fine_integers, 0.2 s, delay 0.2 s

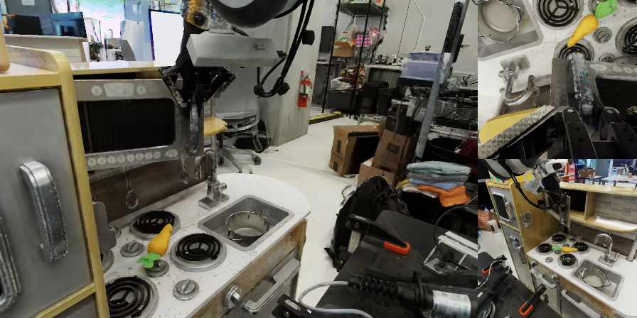R 655 26 351, 40 -13 -91, 30 95 -1, 19. Camera 222 402 476, 59 -72 -36, -76 -65 4
65499,2639,35140,4176,26831,-984,1868

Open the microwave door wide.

54293,12297,34533,8354,26783,-1459,0
